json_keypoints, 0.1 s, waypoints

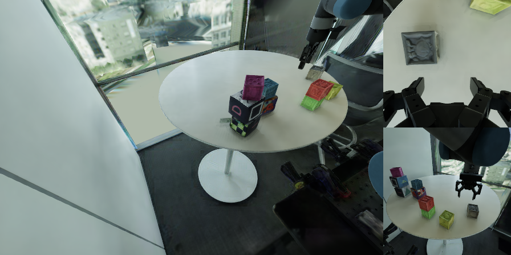R 601 -255 80, -1 0 -100, -30 95 1, 72. Camera 151 532 460, 65 -23 -72, -42 -90 -10
{"arm": {"points": [602.2, -255.2, 200.3, 614.9, -298.7, 80.1, 587.3, -211.1, 80.6]}}

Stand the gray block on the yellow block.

{"arm": {"points": [565.6, -315.1, 201.4, 580.7, -357.9, 81.2, 548.5, -272.0, 81.6]}}
